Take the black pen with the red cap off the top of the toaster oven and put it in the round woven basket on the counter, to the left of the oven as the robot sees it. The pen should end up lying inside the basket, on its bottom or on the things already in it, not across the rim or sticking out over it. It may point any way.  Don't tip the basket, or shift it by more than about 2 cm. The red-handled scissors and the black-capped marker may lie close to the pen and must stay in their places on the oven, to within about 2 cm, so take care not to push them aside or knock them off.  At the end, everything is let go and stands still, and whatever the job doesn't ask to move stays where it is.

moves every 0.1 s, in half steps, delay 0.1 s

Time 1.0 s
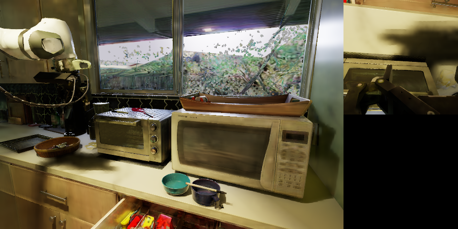C511 R396532443501597526403494525088e358469311

R589482561518468500500
R593484565518466500500
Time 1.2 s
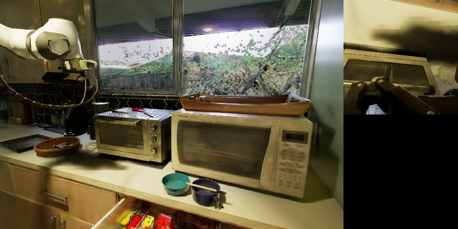C511 R400531445500596529402494519088e360469312

R589484565518466500500
R589486567518466500500
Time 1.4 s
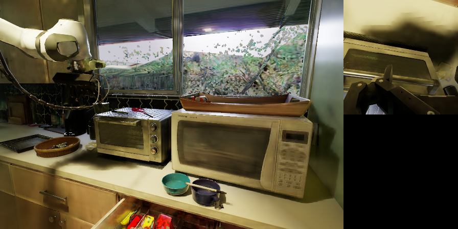C511 R408530449497594533401493509088e363468316

R590486569518466498500
R589486567518466498500
